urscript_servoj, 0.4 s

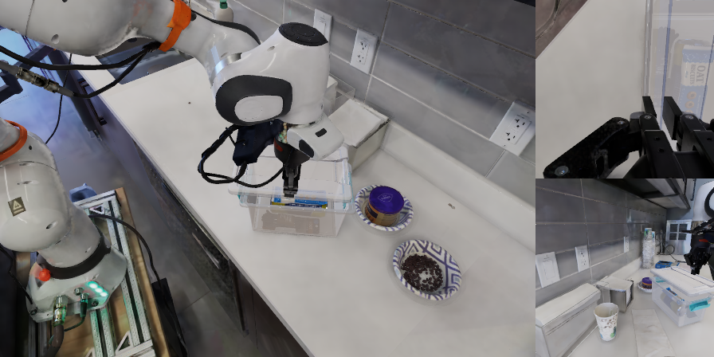R joints 7 -10 -22 -137 -5 127 18, 456 -126 195, 0 1 -100, 51 86 0, 16. Camera 213 -518 758, 29 59 -75, 90 -44 0
servoj([0.1232, -0.1828, -0.3881, -2.3829, -0.0809, 2.2205, 0.3210])
rq_move(209)

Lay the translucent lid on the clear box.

servoj([0.1174, -0.0708, -0.4024, -2.3572, -0.0296, 2.3035, 0.2654])
rq_move(254)
